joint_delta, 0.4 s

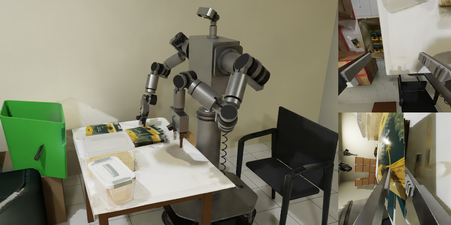R joints 134 -48 -26 64 29 45 -87, 353 -267 49, 26 88 -40, 14 -44 -89, 19. L joints -127 -59 133 -115 -52 115 -54, 383 432 252, 2 -1 -100, -4 -100 1, 78. Camera 905 1739 908, -32 -88 -34, -94 34 0

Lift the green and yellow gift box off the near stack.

R495490490461510571520481 L500500500500500500500499
